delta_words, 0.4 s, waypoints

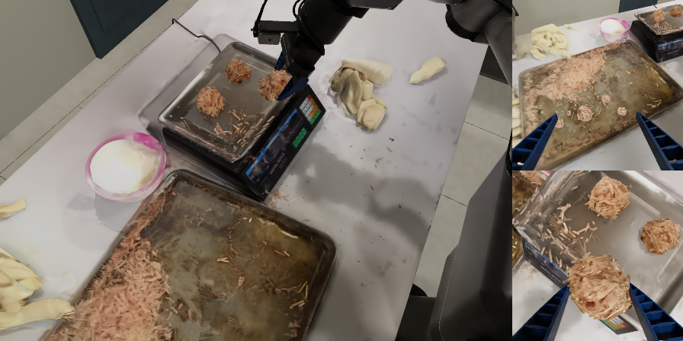R 63 590 586, -42 91 -5, -12 0 99, 72. L 4 501 -85, -51 58 63, 78 -1 63, 101. Camera 770, 2 86 52, 100 -2 0

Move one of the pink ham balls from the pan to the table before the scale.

R right 17 up 30 near 10 ccw 5 tipleft 1 close 3
